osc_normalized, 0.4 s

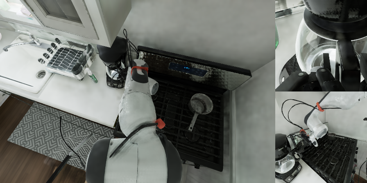R 665 272 181, 43 77 -47, 87 -49 0, 40. Camera 248 16 902, 38 12 -92, 29 -96 -1

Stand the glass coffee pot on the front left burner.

[0.033, 0.051, -0.032, 0.000, 0.000, 0.000, 0.11]
